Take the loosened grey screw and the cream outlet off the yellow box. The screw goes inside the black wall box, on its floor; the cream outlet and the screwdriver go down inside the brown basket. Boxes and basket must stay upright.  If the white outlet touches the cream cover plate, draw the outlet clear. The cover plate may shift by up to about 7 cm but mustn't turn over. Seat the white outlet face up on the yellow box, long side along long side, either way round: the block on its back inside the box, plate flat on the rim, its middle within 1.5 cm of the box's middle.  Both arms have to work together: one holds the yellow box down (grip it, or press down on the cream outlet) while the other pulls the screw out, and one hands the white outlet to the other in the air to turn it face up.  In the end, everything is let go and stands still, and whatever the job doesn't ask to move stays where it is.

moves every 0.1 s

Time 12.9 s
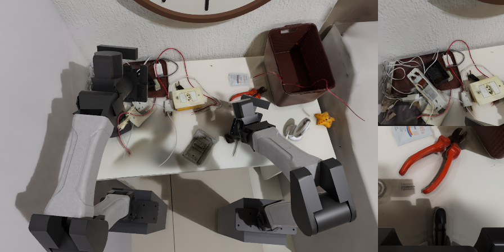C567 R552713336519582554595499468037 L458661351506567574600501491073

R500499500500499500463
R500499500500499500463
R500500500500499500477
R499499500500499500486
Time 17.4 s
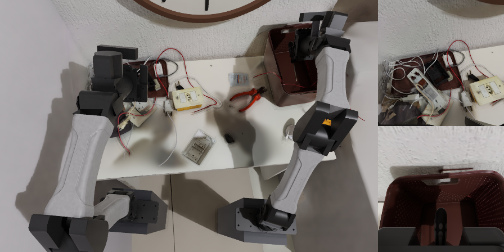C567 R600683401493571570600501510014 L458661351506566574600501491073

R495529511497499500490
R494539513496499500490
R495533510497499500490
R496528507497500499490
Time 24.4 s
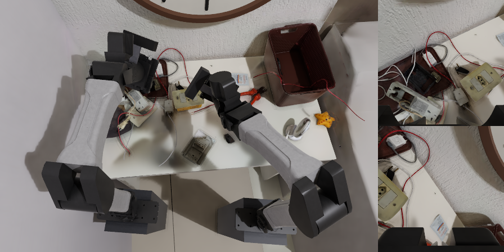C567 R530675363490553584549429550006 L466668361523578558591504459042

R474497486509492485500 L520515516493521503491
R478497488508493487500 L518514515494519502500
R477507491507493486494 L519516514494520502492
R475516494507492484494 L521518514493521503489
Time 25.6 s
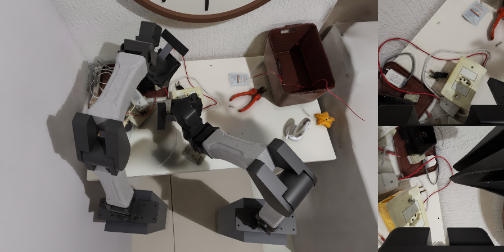C567 R506687362484541590509410542000 L482681368537586534566501425021

R491514499501496492500 L511520485496502500500
R493511499501496494500 L508517485496501500500
R494507499502497496500 L505512487
R494505499502497496500 L505508488
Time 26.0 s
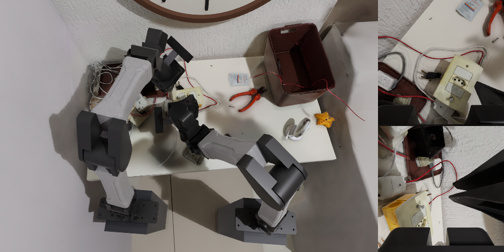C567 R504691362483540590502409541000 L484686366538587531564499424021

R494508498501497496500 L505507487
R494508498501497496500 L506506487
R496506499501498497500 L504506488
R497504498 L502505490
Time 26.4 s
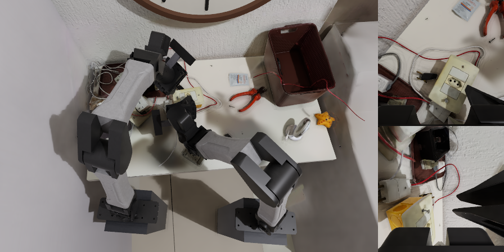C567 R502693362482540590498408540000 L486687364539587531564499423021

R499502498 L500504492
R499500498 L499504492
R499499498 L499504492
R499499498 L499503494
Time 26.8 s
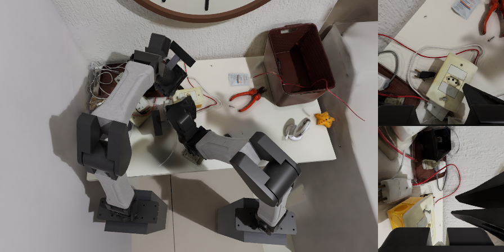C567 R502693362482540590497408540000 L486688363538587530565498424021

R499499498 L499501497
R499500498
hold
hold
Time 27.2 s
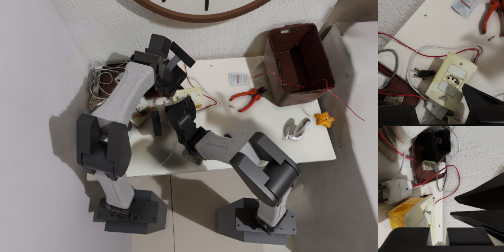C567 R502693362482540590497408540000 L486688362538587530565498424021

hold
hold
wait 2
R496504503 L506508503
R493509506 L511515506
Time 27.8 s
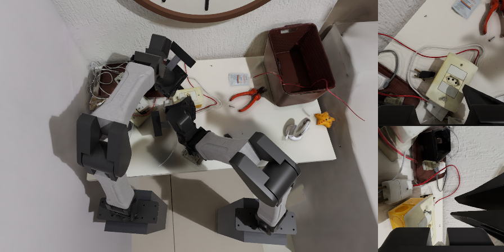C567 R502694362482539590497408540000 L487688363538587532565499424021

R493510506 L511515505
R494509505 L509521503497500501500
R494503506 L506526504496499502500
R494500505 L505529503495499502500
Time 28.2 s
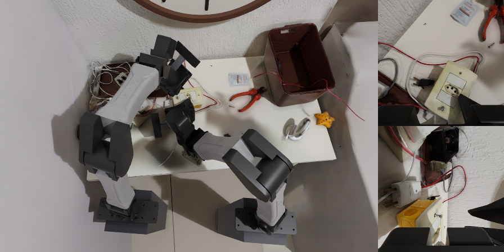C567 R501699362482541590496409541000 L490689365539585534565501424021

R495503504 L503530501495499502500
R496504504 L502528501495499502500
R496505504 L501526501495499502500
R497504503 L501523500495500501500
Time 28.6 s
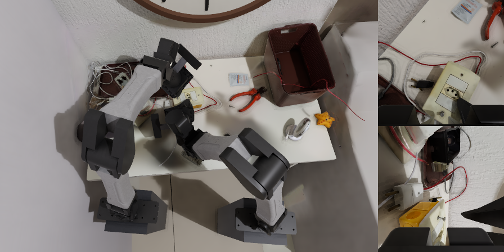C567 R501700363482540590497408540000 L491692366538586534565501424021

R497505503 L501523500495500501500
R498506503 L501524500496500501500
R498508502 L501525500496500501500
R499506502 L500524498495500502500
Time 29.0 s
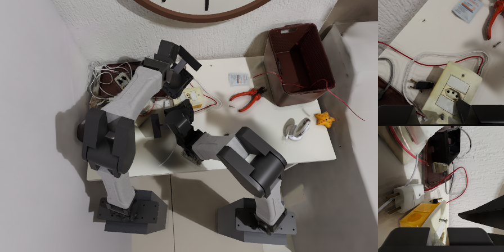C567 R500701363482539590498408539000 L491695366539586534565501424021

R499506501 L500520498495500502500
R499506501 L500518499495500501500
R499506501 L500517499495500501500
R499506501 L500517499495500501500
R499506501 L500517500496500501500
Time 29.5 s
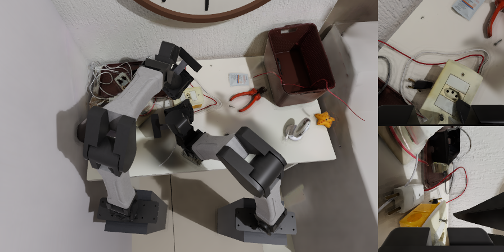C567 R500701363482538591498408539000 L492697366538587532565500424021

R499506501 L500513500497500501500
R499506501 L500506500
R499505501
R499505500
R499505500
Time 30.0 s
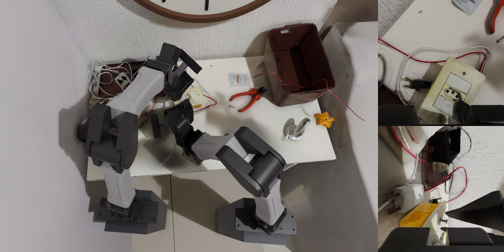C567 R500701363483538591497408538000 L492699365537588531565499424021

R499505500 L500501500500500500480
R498505500 L500501500499500500480
R499504499 L500501500499500500494
R499504499
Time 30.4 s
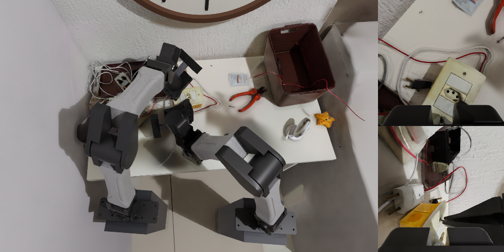C567 R500701364483538591497408538000 L491699366537588531565499424003

R499504500
R499504499
R498504499 L501498500
R498504499 L501496500
R499504499 L501494500
R499504500 L501492500
R499504500 L501490500
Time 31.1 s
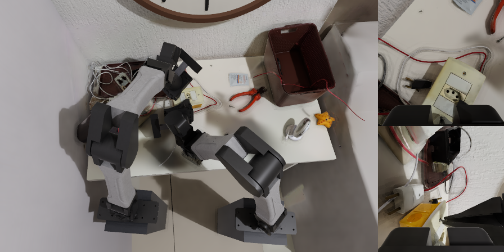C567 R500701364483538591497408538000 L491699365537588530565499424003

R498504499 L501489501
R498504499 L501487502
R498504499 L502485503
R499504499 L502480503
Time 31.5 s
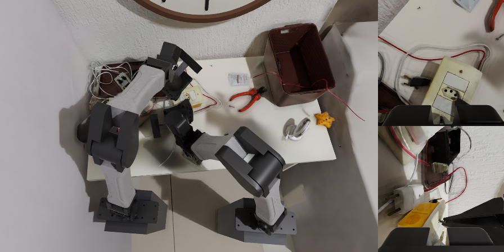C567 R500701363483538591497408538000 L491699364536589528565497424003

R499504499 L502475504503500498497
R499500499 L503471506504500498497
R499496499 L503468508505500498497
R499490499 L503471508506500498497
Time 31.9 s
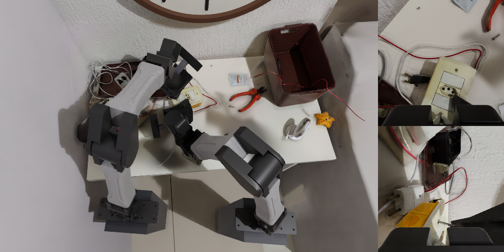C567 R500701364483539591496408539000 L491696364536590526565496424003

R499485499 L503474508506500498497
R499482499 L503476506505500498497
R499482499 L503477507505500498497
R499479499501500503500 L503477507506500498497
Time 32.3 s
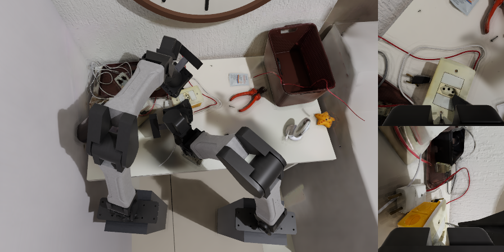C567 R500701363484541590494409541000 L491694364536590526565496424003

R499476500502500503500 L503478507506500498497
R499473500502500504500 L502479506505500498497
R499470501503501505500 L503477506505500498497
R499467501504501505500 L503477507506500498497
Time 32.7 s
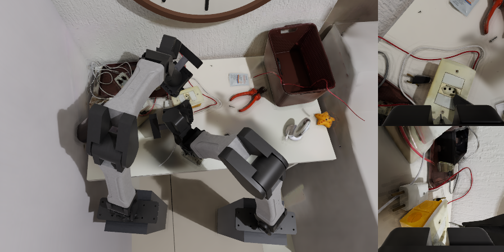C567 R500701363484544588492410543000 L491693364536590526565496424003

R498468502504501506500 L503479507506500498497
R498468503505501506500 L503480506505500498497
R497468503506501506500 L503480506505500498497
R497468503506500506500 L503481506506500498497
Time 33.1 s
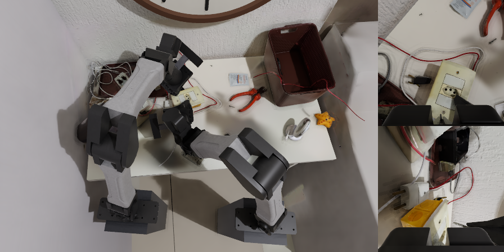C567 R500701362485545588492411544000 L491691365536589527565497424003

R498468504506500506500 L502484505505500498497
R498468504506500506500 L501487502504500498497
R498470503505501505500 L501487502504500498497
R499476502505501504500 L501489502503500499497
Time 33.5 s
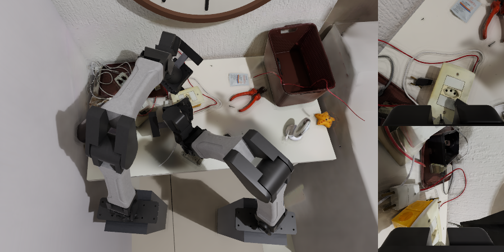C567 R500697363482543589494410542000 L491689365536588529565498424003

R499486502503501503500 L501494502
R500494502
R500496502 L500502499
R500496502 L500502499
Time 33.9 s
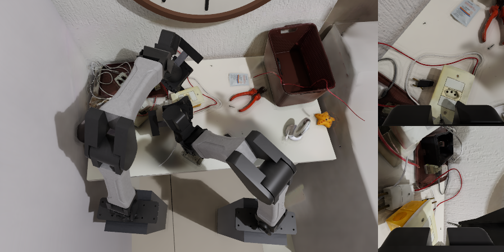C567 R499694363482541589496409541000 L492687366537588531565499424003

R500497501 L500502499
R501498501 L500502499
L500502499
L500502499
L500502499
L500502499
L500502499
L500502499
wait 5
R501500497500499499514 L505504513
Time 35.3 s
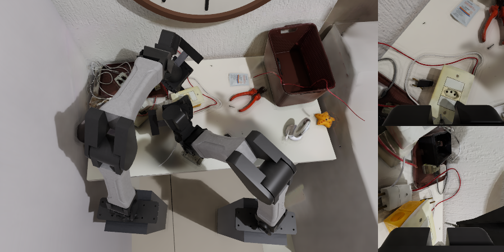C567 R499694363482540590497409540001 L492687366537588531565499424003

R502500494500498499506 L510507527499500501497
R504501492499497499505 L515510538499500502497
R506505488498496497500 L515520538497500503497
R507512485496495496507 L514525537497500503497
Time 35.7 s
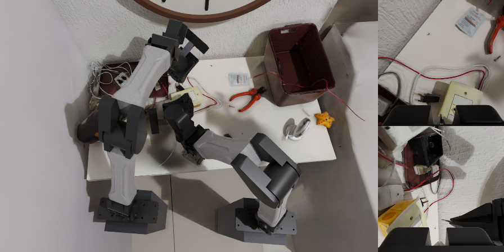C567 R500689363481537591500407538001 L497689377537588529565498424003

R506517485495494495506 L510523531498500503497
R506518484495493495507 L506530520499499503497
R506517482495492494506 L504536511
R506516482496491494506 L503538505
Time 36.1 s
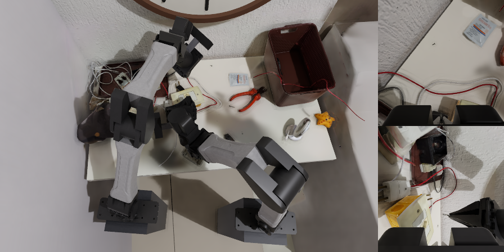C567 R502690359478539590498408539005 L501694385538587532564500424003

R506515482496491494500 L500545495496499503497
R506517482496491494505 L497541487494499504497
R506518481495491494500 L497532485495499504497
R506520482495492494506 L498523484496499503497
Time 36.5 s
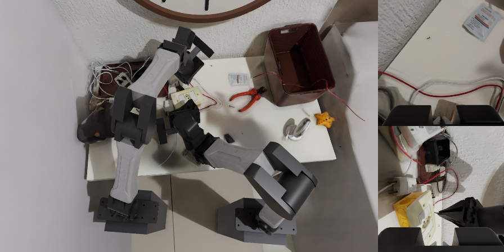C567 R503690356474540588495408540010 L502703382537588529564498423003

R506521483495492494500 L500514484498499503497
R506524485496492494507 L498506489
R505526486496493494500 L497498494
R505527489496494494506 L496495498
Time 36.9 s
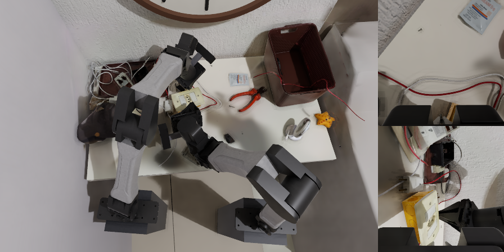C567 R504692353470540587493409540016 L503706379536590526564497423003

R505528491496495494500 L495496498
R505529493496496494506 L495497498
R506534493495496493500 L495497498
R507538494494497492505 L496497499
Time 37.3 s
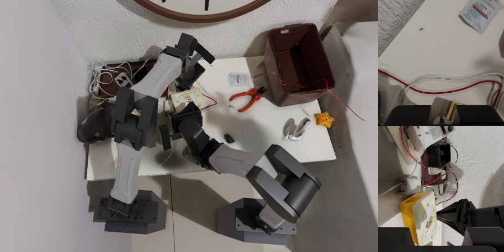C567 R504691353469537588495407537021 L502706379535590527565498424003

R507542494493497491500 L498498500
R508542496494497491500 L495496508
R508539497494497492500 L493493515
R508537497494497492500 L489479513
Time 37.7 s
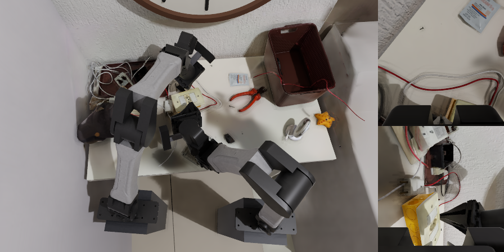C567 R504694354468537588495407537023 L502702378534590528565499424003

R507535496494497492500 L486470513
R507533496495497492500 L484478507
R507533496495498492500 L480481498502501498497
R507533496494498492500 L478482491503502497497
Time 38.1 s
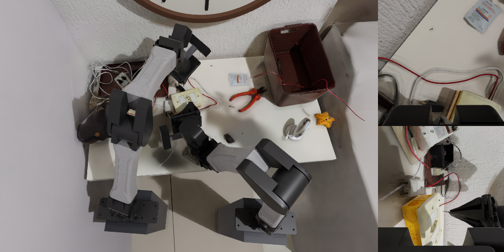C567 R503695355468535588495407536023 L497697379533590527566499425003

R507533496494498492500 L476482484503502496497
R507530496494498492500 L483488490502502497497
R507529496495498492500 L487496490501503497497
R506528496495498493500 L489501490500503498497
